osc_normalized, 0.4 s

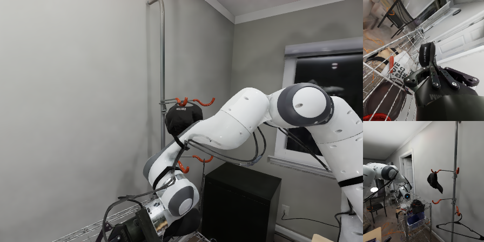R 501 552 104, 21 94 -29, 54 13 83, 6. Camera 69 654 537, 70 -70 -16, -71 -71 2

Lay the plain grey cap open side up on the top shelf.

[0.002, -0.003, 0.001, 0.005, -0.003, -0.010, 1.00]
